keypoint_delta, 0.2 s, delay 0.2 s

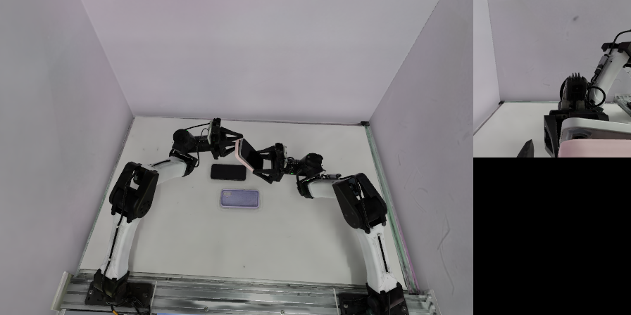R 66 806 529, -99 -16 4, -4 -2 -100, 75. L 4 738 575, 99 -17 -3, -3 -1 -100, 36. Camera 992, 0 83 56, 100 0 0

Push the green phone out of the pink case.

R499500500500496459503499541 L477520500500502502500503493
